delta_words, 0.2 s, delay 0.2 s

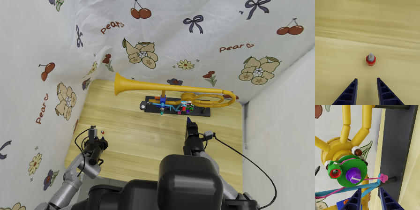R 180 1119 418, 4 45 89, 2 89 -45, 26. L -312 1252 360, -1 70 71, 100 0 2, 28. Camera 1292, 1 91 41, 100 -1 0

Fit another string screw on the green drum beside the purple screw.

R left 8 down 26 near 9 tipnear 9 ccw 12 tipright 10 close 1 L right 0 tipaway 0 open 1
